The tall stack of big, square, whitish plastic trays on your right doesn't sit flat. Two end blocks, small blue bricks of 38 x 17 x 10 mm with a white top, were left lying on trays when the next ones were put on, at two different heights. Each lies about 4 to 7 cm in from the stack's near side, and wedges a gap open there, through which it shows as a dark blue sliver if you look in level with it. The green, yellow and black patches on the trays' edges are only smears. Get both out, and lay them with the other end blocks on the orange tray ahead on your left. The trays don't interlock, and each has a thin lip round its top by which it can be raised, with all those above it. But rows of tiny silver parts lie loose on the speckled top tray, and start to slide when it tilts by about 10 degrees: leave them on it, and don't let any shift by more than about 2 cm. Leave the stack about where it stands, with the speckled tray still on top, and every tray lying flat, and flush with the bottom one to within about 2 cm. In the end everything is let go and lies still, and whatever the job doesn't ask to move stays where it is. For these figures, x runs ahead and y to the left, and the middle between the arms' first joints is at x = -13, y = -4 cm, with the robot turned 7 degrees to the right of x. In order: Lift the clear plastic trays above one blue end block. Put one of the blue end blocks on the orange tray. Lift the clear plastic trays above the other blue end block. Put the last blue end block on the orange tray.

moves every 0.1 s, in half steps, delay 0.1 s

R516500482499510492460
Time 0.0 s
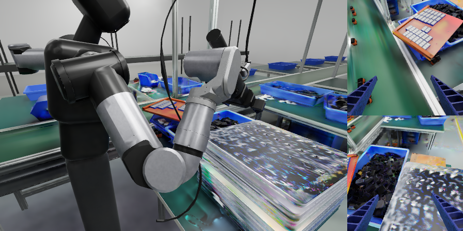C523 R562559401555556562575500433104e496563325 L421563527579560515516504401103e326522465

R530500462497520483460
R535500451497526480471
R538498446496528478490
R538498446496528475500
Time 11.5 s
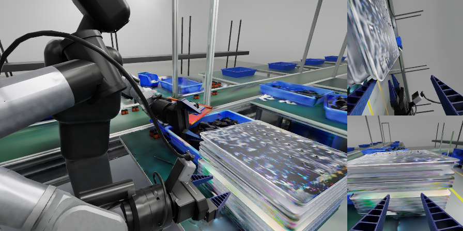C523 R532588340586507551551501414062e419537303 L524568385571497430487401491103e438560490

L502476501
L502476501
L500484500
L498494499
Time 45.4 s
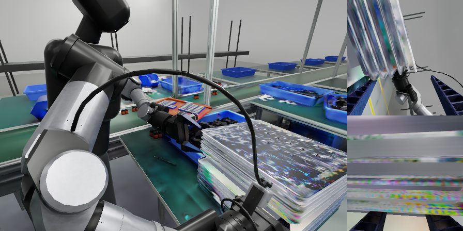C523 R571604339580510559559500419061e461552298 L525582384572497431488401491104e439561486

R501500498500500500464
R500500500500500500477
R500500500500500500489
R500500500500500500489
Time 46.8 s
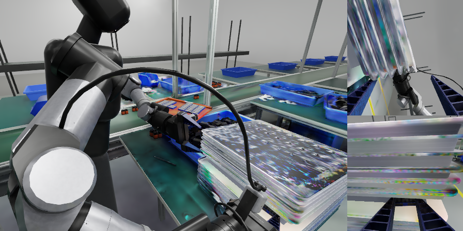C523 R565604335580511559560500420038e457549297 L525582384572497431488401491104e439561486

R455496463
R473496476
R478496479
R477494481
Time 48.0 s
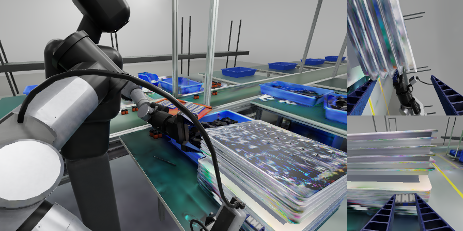C523 R551603325580510559559501420038e448545295 L525582384572497431488401491104e439561486

R491498489500500497490
R493498493
R498500496
hold
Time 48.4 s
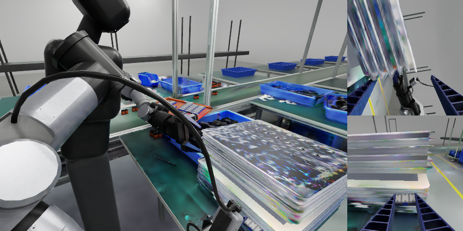C523 R549603323580509559559500420038e448545295 L525582384572497431488401491104e439562486

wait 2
L498510499
L497520498
L497528498
L497528498
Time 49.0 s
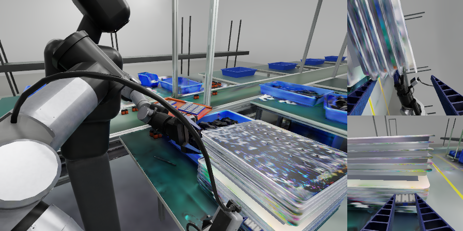C523 R549603323580509559559500420038e448545295 L525584384572497431487401491104e439562485

L498530499
L498528499
L498524499
L498518499
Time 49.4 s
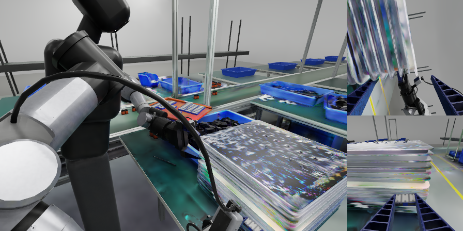C523 R549603323580509559559500420038e448545295 L524589384572497431488401491104e439564484

L489512502
L479508505
L470508503
L470508501
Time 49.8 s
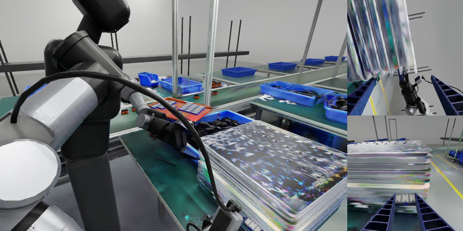C523 R549603323580509559559500420038e448545295 L522590385573497432486401491104e437565484

L478508499
L482506502
L479504502
L478504499
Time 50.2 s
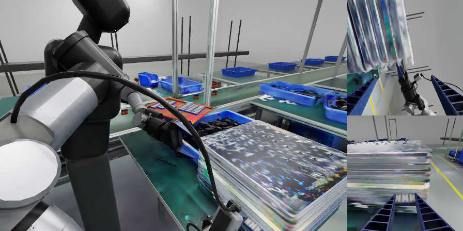C523 R549603323580509559559500420038e448545295 L518589385573496432486401491104e435565486

L478500504
L477494508
L480490510
L480490510
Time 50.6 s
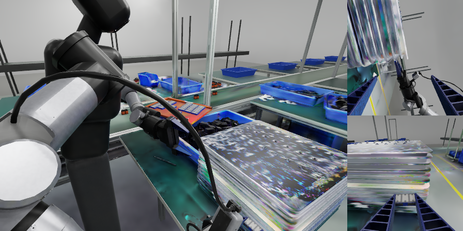C523 R549603323580509559559500420038e448545295 L515587387573496432486401491104e432565490

L483490513
L483492513
L488498506
L493504500
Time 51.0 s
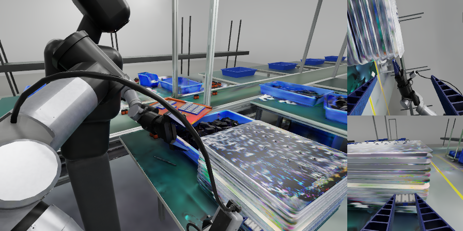C523 R549603323580509559559500420038e448545295 L513584390573496432487401491104e430564493

L495508497
L497508498
L497508498
L497508498
L497508498
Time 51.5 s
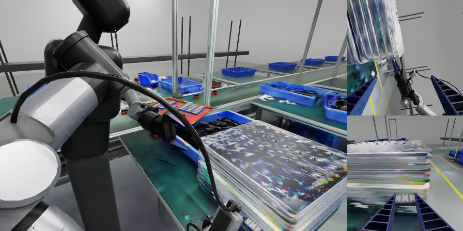C523 R549603323580509559559500420038e448545295 L512584389573497431487401491104e430564493

L498506499
L498504499
hold
hold
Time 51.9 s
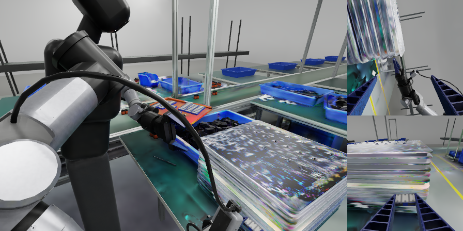C523 R549603323580509559559500420038e448545295 L512584389573497431487401491104e429564494

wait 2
L500500507502498501500e492502504
L500500527500496503500e475506514
L499496556500492507500e450510528
L492494580501492508500e425508540
L477486597501494508500e403504546
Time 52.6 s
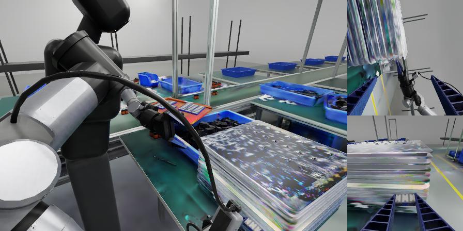C523 R549603323580509559559500420038e448545295 L511585397575501433491401489104e422564498

L460484607505494506500e385496548
L440478605509500504500e373486544
L418476594516506502500e369470539
L400472578518512498500e375452534
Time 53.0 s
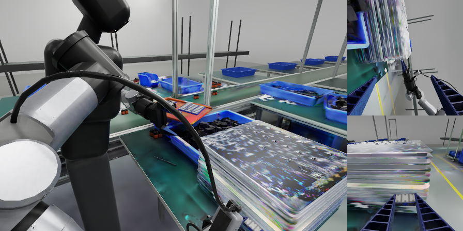C523 R549602323580509559559500420038e448545295 L501582418574509434496402482104e399563507

L386472553522520496500e384442525
L379474532522524496500e400436517
L382478514523526499500e417434512
L395484499520526500500e438440507
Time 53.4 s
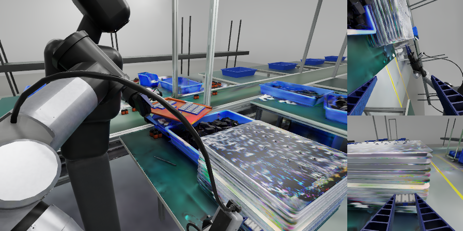C523 R549602323580509559559500420038e448545295 L477578427564520425490406467104e377551512

L419488493516522499500e458452504
L449492496507514500500e474472501
L481496499e490488500
hold
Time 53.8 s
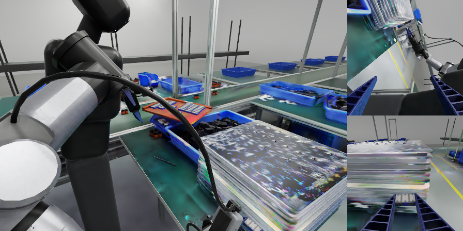C523 R549602323580509559559500420038e447545295 L462576426553526419485409460104e369543513

hold
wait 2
R486494520500494500490
R470488538500488500490
R460484553502482501490
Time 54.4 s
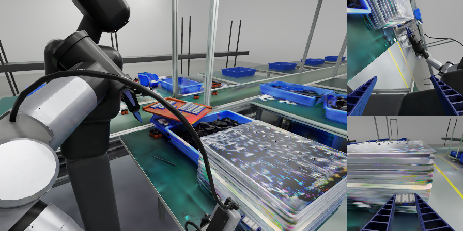C523 R547602326579509561561500421038e447544295 L462576427553526420485409460104e369542513

R457482557502478501490
R458486556500480500490
R458488556500480500490
R455486559502480501490
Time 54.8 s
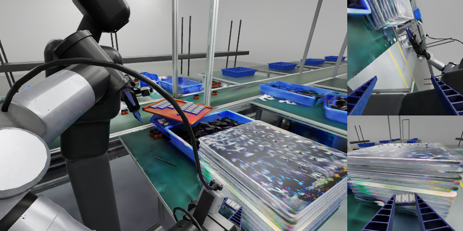C523 R539598336569508571572500430038e445539294 L462576427553526420485409460104e369542513

R457484557502480501490
R455486556500480500490
R454486558500480500490
R454486558502480501490
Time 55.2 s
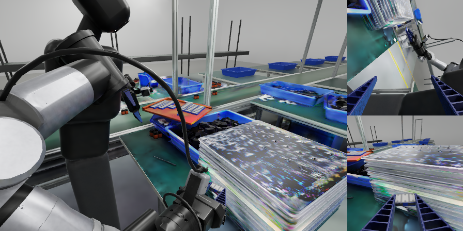C523 R531595348559508581581500441038e445536293 L462576427553526420485409460104e369542513

R455484556502480501490
R454484558500478500490
R455486556500480500490
R457486557502480501490
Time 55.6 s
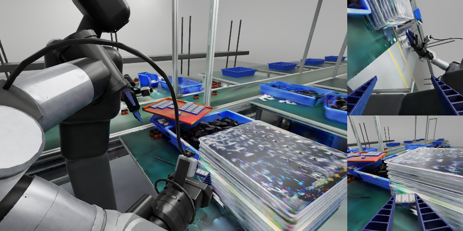C523 R522592360546507588588500453038e446532292 L462576427553526420485409460104e369542513

R457486557500480503490
R458486556500480500490
R458488559500482500490
R462488564499484502490
